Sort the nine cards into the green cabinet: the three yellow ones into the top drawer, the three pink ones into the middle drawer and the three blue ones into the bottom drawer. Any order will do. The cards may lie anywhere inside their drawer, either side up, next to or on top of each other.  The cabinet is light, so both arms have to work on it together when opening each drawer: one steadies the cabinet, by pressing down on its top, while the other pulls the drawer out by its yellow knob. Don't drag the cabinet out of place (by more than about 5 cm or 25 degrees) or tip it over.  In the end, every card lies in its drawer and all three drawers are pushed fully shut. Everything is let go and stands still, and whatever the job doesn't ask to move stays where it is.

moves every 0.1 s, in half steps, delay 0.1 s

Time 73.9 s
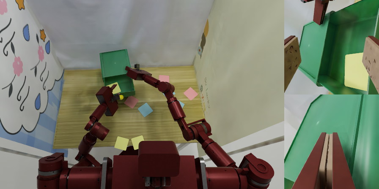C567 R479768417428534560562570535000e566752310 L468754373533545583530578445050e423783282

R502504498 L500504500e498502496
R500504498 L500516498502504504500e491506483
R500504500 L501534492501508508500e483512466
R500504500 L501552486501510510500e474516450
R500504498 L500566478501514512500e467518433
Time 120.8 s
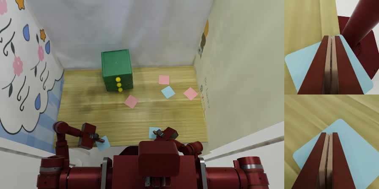C567 R524817326448570549572506569000e591784231 L444816310575564485497481402000e405788255

R510502531504504498500e493502513
R535506607512514495500e470506548
R559504681519524493500e443506588
R569498708519530493500e429498609
R561492692516528495500e429486611
R540490648512520499500e440480591
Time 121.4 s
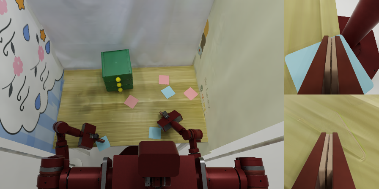C567 R539818369464564568585492552000e581784247 L444816310575564485497481402000e405788255

R517492586506510500500e461484559
R504494530e484492523
R500498506
hold
hold
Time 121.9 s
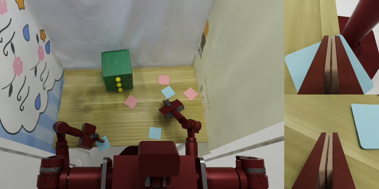C567 R542817380467562571587491548000e573780261 L444816310575564485497481402000e405788255

hold
R518508530500506498500e492494523
R547522588501514492500e476480570
R551526618501514488500e468466602
R525512590500508494500e475468582
R505500539e491486535
R499498508
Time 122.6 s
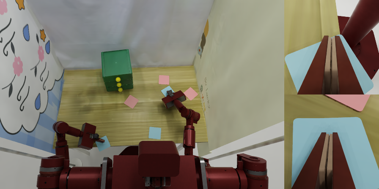C567 R550821400478564574591486540000e569776274 L444816310575564485497481402000e405788255

hold
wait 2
R500504502e500500502
R502514502500500498500e504502504
R504516502e506502502
R502508500e504502502
